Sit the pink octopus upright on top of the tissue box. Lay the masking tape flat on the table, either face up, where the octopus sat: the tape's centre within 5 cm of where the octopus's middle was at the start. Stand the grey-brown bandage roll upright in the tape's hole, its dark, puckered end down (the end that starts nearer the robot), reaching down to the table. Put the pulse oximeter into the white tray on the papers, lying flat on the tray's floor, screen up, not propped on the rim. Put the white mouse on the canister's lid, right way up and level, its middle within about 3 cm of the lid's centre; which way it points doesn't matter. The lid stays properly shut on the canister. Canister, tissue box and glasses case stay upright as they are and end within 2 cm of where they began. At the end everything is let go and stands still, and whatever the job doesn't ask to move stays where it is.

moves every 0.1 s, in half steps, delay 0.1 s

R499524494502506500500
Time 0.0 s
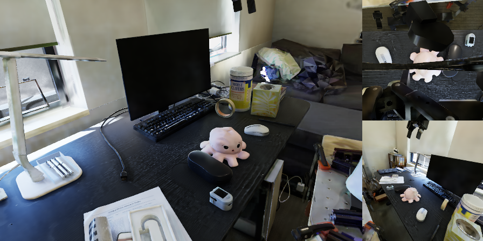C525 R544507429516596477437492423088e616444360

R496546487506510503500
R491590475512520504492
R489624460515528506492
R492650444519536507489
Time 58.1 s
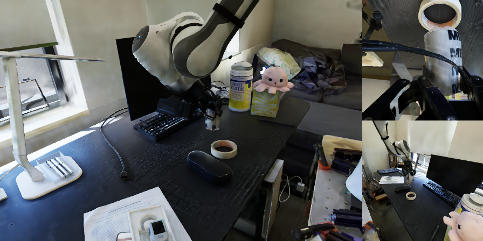C525 R524580426557572540433512574041e574456372

R562620533538528485490
R531610510524518487490
R510590501513510492490
R500554500505502495490
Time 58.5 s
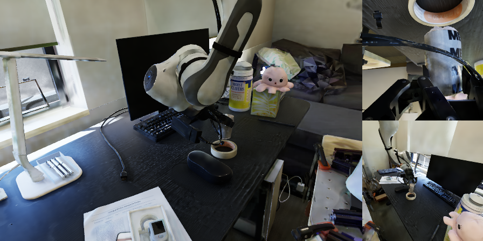C525 R534594432567560543446500584041e565463376

R500526502e477518495
R502508502e491506493
R504504499
R505506493494498499490
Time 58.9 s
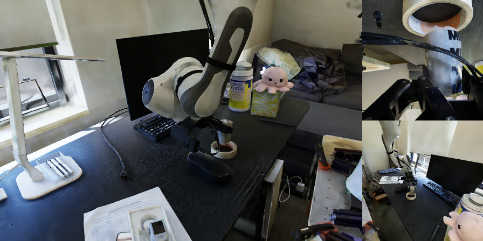C525 R533599433568558545446497584041e560468376

R507508491492500499490
R509510491492500499490
R509510493492500499490
R507508495494500499490
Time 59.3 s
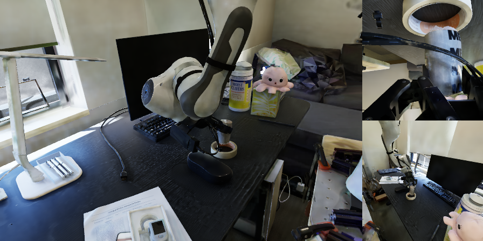C525 R533599432568558545446498584041e560468376

R505506497
R502504498
hold
hold
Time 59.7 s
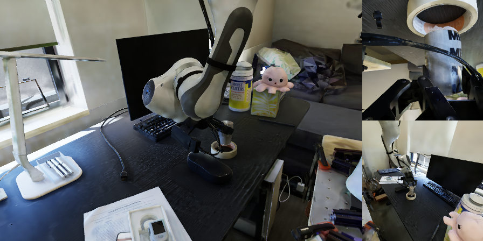C525 R534599432569558544446500584041e560468376

hold
R500516500
R502532500
R502542500
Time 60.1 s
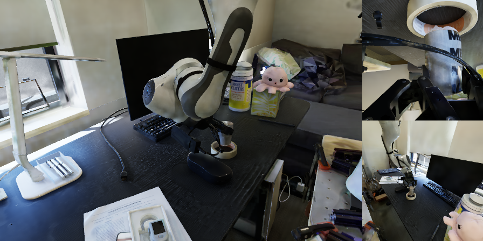C525 R534600432568559544446500584041e559468376

R502548502
R500544502e467530487
R495538505e468528481
R491524505
